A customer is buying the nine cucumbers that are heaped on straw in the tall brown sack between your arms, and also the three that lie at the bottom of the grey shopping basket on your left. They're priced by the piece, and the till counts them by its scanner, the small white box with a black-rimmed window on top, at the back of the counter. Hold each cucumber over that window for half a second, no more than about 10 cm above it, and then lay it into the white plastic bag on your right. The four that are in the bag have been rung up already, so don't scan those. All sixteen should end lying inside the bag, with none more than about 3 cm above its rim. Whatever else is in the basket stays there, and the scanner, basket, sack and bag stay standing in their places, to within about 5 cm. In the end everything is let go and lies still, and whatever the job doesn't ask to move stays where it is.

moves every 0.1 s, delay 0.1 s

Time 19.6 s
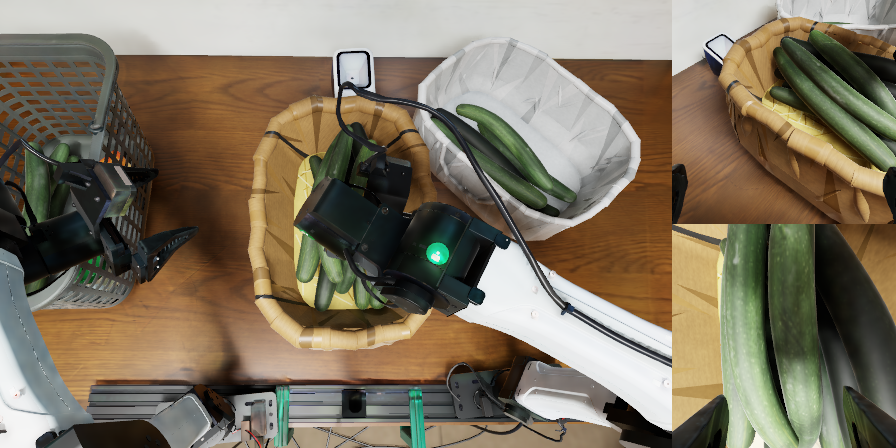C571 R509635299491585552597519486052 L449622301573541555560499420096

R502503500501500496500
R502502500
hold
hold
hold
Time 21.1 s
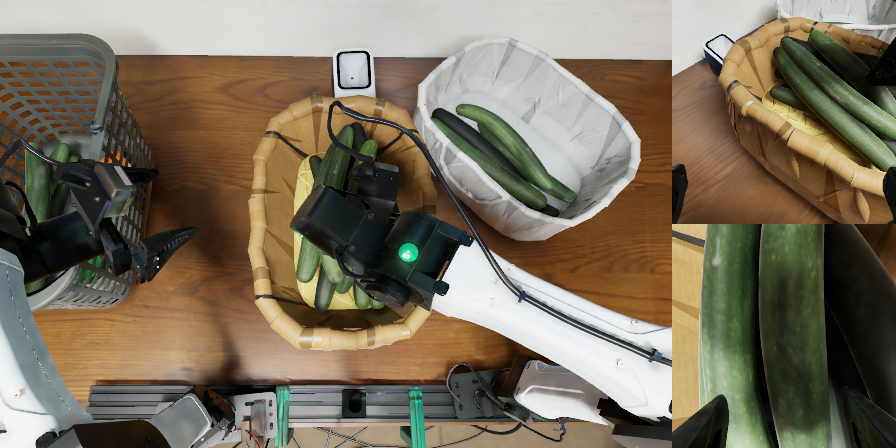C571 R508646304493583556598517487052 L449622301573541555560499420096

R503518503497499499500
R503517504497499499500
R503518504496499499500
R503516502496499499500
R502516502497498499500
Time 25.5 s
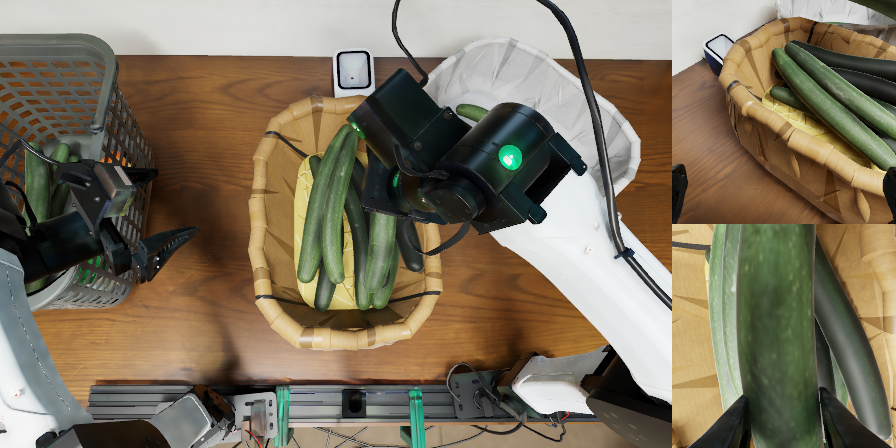C571 R517622308486593534597520487031 L449622301573541555560499420096

R491489550515462484490
R497492550519463481490
R500488551524464480490
R503485553526465479490
R505486553526465477490
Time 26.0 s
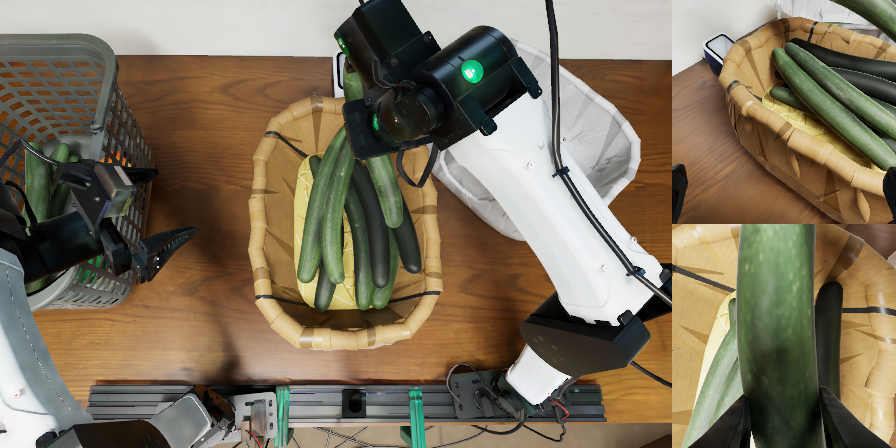C571 R512622332487588545594497534031 L449622301573541555560499420096

R506488552525466475490
R506491550525466473490
R506496548523467472490
R506498547522467471490
R506498548522468471490
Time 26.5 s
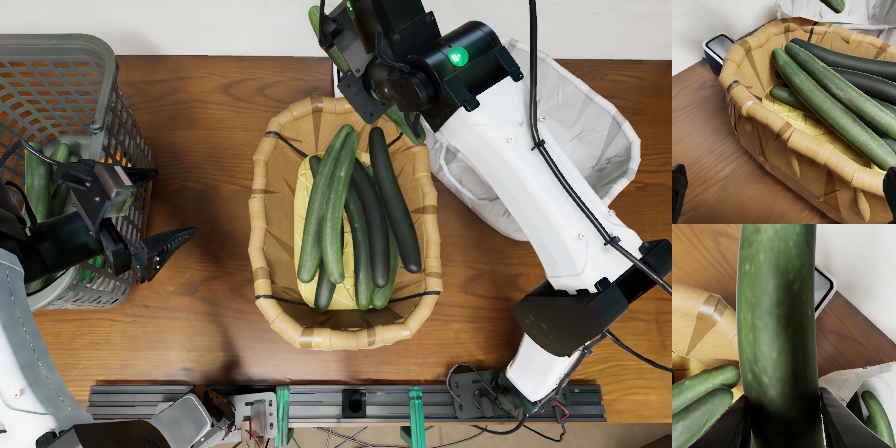C571 R512621352485575564571463560031 L449622301573541555560499420096

R504498548522468471490
R503498548522467472490
R500501550521466473490
R497504553520465473490
R494515551517468476490
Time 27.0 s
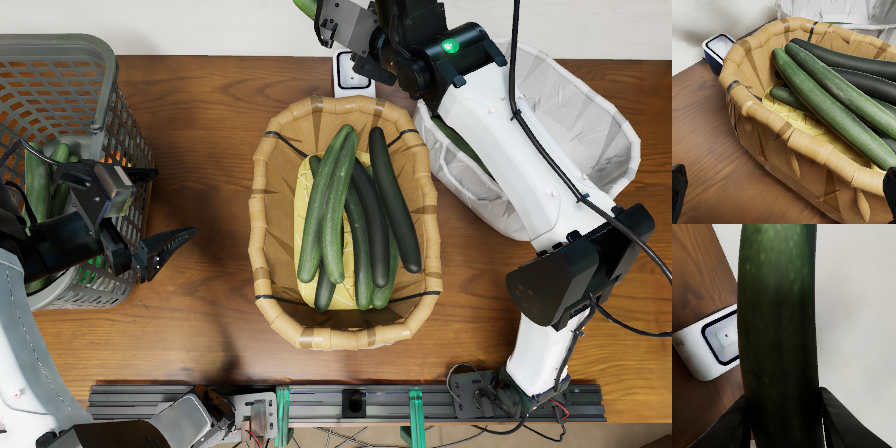C571 R514626378480559578525426562031 L449622301573541555560499420096

R490518551516470480490
R488520541512476488490
R488520533509482493490
R488522525505488498490
R488523522503491502490
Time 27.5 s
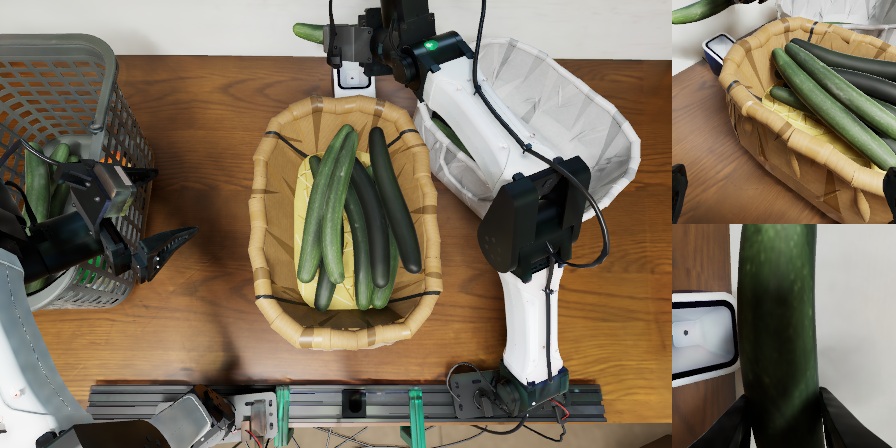C571 R513649394473560575494421561031 L449622301573541555560499420096

R490517519503494504490
R491511517503496504490
R492496514504497504490
R492484513506497505490
R492474510507497505490
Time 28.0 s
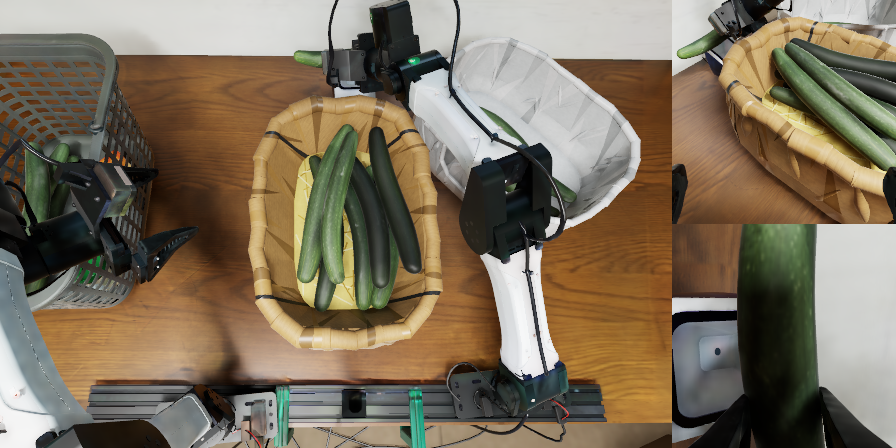C571 R512666398471564571492425565031 L449622301573541555560499420096

R493470509507497505490
R494469508507498505490
R494471507507498504490
R494473506506498504490
R495473506506498504490
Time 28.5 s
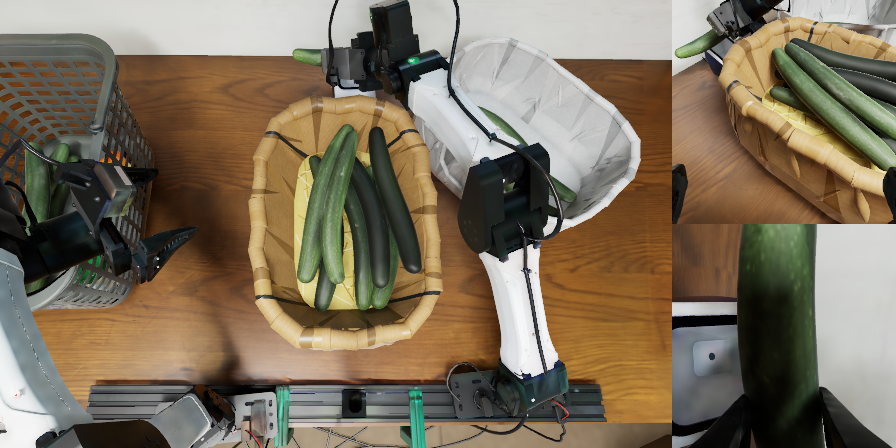C571 R512664399470563572492423564031 L449622301573541555560499420096

R495476505505498504490
R497483503504498502490
R499489501
R499492500
R500492500
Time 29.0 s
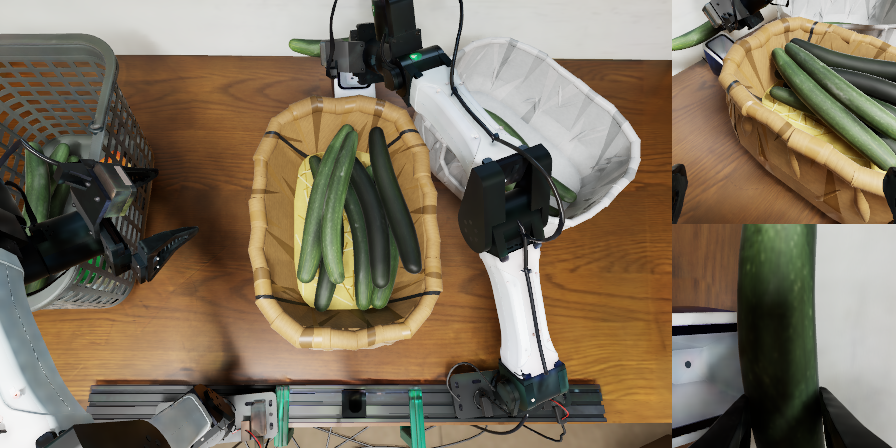C571 R510660401467559573493421561031 L449622301573541555560499420096

R500493500
R500493500
R500493500
R500493500
R500493500
R500494500
R500494500
R500494500
R500494500
R500494500
R500494500
R500494500
R501494500
R501495500
R500497500
hold
R501502500
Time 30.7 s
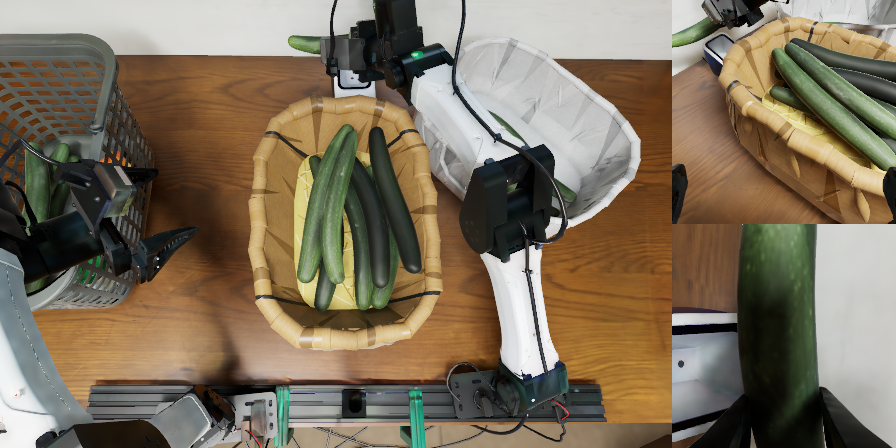C571 R510658401466558574493420560031 L449622301573541555560499420096

R500503500
R500503500
R502496498500501501490
R504488496501501501490
R509471491503501502490
R514459487504501502490
R526451479503504503490
R536449474501506504490
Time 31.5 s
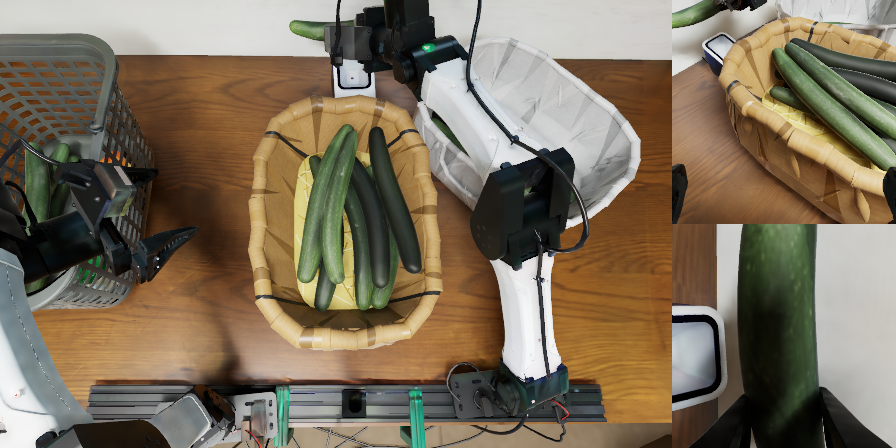C571 R513645399466553578496417555031 L449622301573541555560499420096

R551466468494513505490
R562483464487519506490
R569509463479526506490
R573525465475530506490
R576533467473533506490
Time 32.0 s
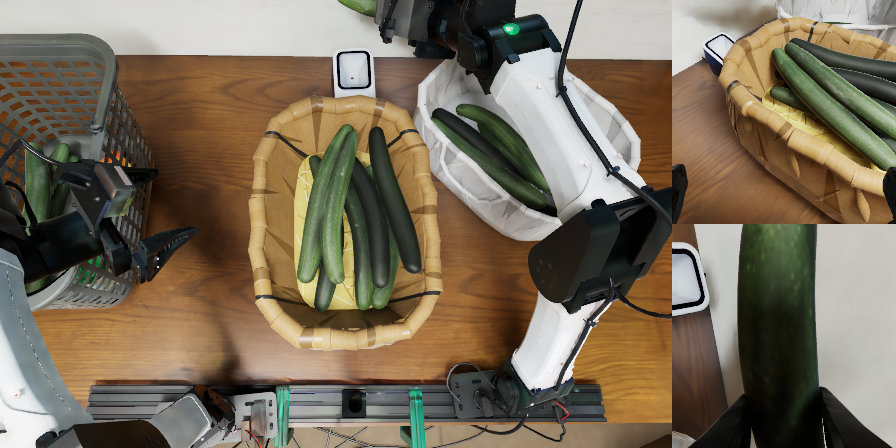C571 R538625383480559578514423562031 L449622301573541555560499420096

R577533467474534507490
R577527467475535507490
R576519467477535507490
R574514469479535507490
R572518471479534507490
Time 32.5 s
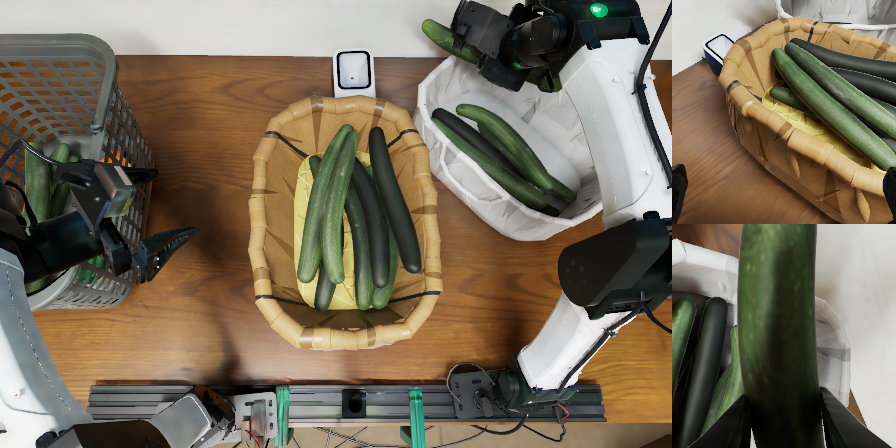C571 R571631367505583555549450571031 L449622301573541555560499420096

R562545476475528510490
R551574483472523514490
R528602490469514520490
R508613494470507524490
R493610495473502526490
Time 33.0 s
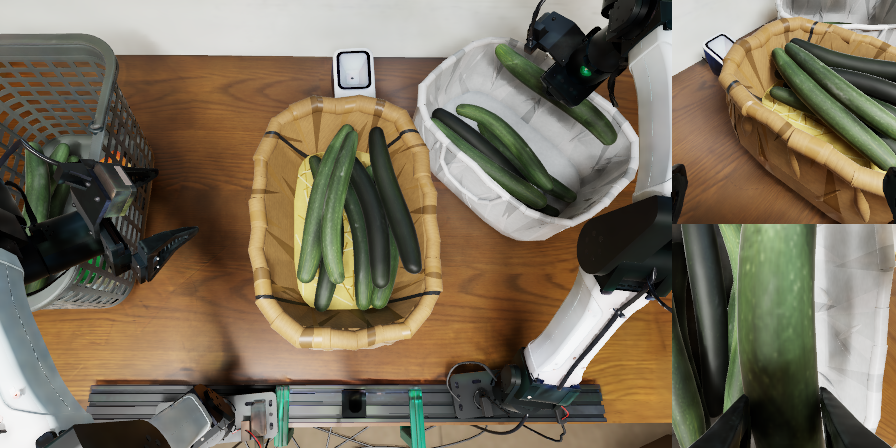C571 R593643360507594533573473563031 L449622301573541555560499420096

R486607492474500527490
R486596490477500525490
R486584488479499522490
R487566488485499516490
R488555491489499511490
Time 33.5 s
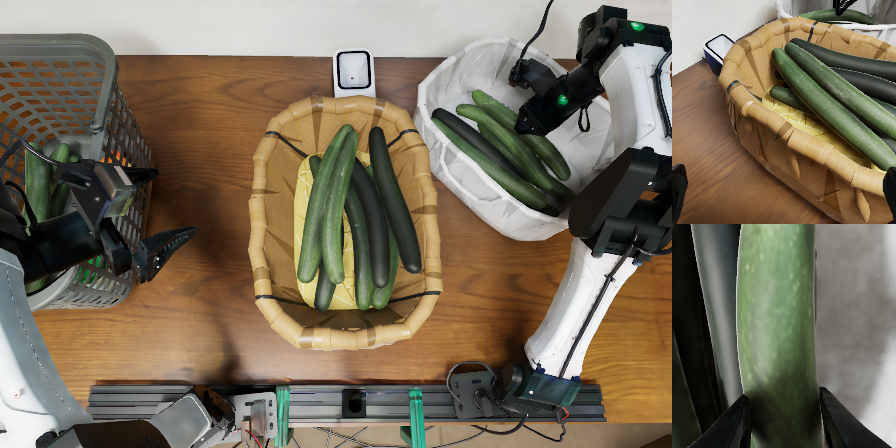C571 R593673361482598512577506563031 L449622301573541555560499420096

R489555489490499508490
R489563486489499508490
R487567483487498508490
R486571479484498508490
R486570476482498507490
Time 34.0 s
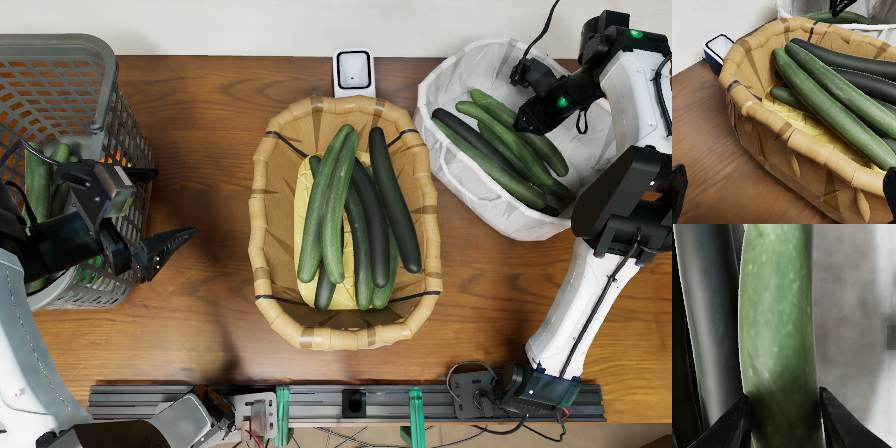C571 R595674365481596520577502564031 L449622301573541555560499420096

R486570474481499507490
R485569472480499507490
R485569471479499507490
R485569470479499507490
R485569471479499506490
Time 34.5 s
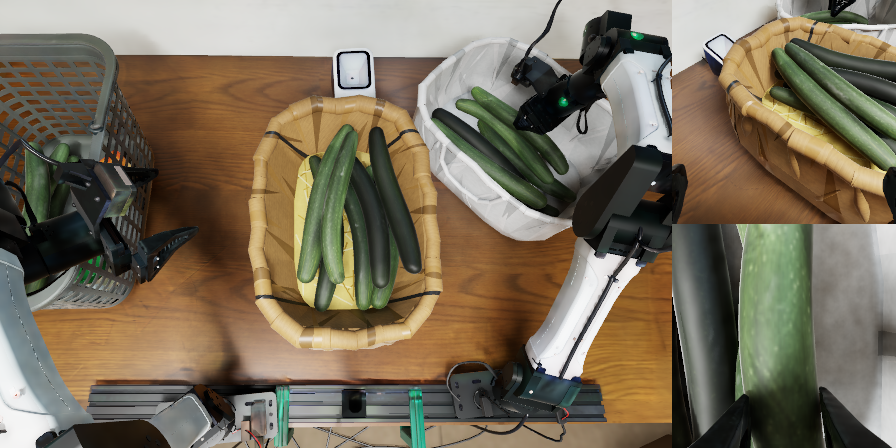C571 R595674366481596522577501564030 L449622301573541555560499420096

R485569471479499507490
R485568471479499507490
R492537484490499503514
R499505498500500500513
R499504498499500500511
R497501496
R496497495497500499500
R495495492496500497500
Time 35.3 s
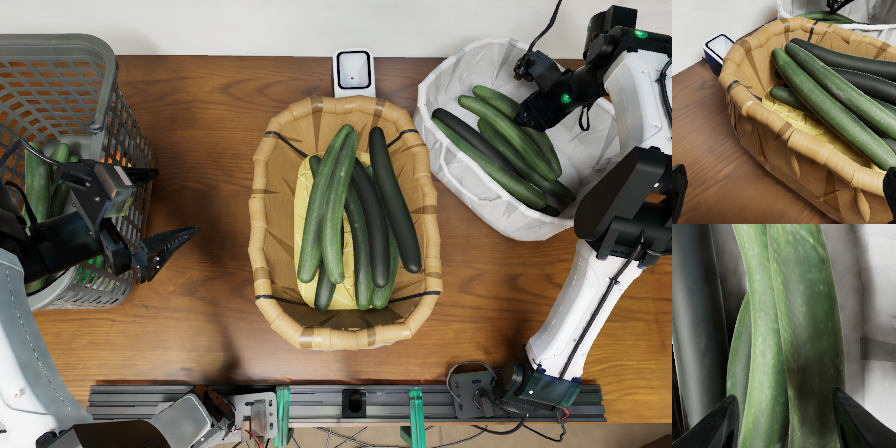C571 R596671368482595526577497564042 L449622301573541555560499420096

R496478491497500492500
R497462492499501487500
R491447492501502483500
R487441489502504481500
R474451480502509485500
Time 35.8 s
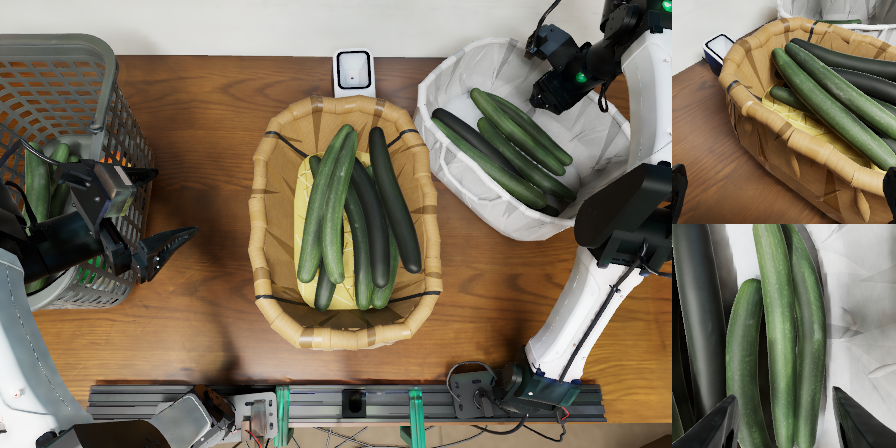C571 R595651367495594533576482563042 L449622301573541555560499420096

R464463472501513489500
R450486462498517498500
R443506457496520504500
R440522456495522509506
R439528456494524512506
